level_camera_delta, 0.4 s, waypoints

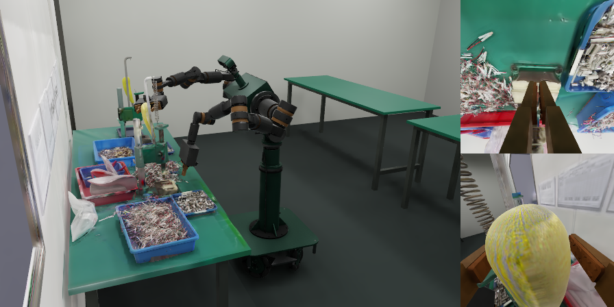R -388 452 1808, -7 7 -100, -99 15 8, 61. L -222 754 1794, -24 97 -9, 37 0 -93, 2. Base. Camera 845, 0 34 94, 100 0 0

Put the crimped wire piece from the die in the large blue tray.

R500500501500500500511 L502496492501499499498 B500500500
